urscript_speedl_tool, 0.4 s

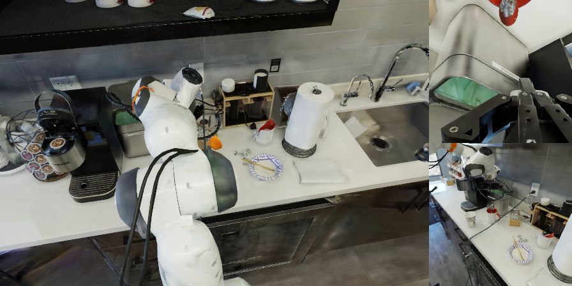R -232 745 809, -46 84 29, -53 0 -85, 0. Camera 1008, -1 73 69, 100 1 0

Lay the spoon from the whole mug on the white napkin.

speedl(in_tool([0.092, -0.014, 0.032, 0.01, 0.01, 0.02]), a=5)
rq_move(147)
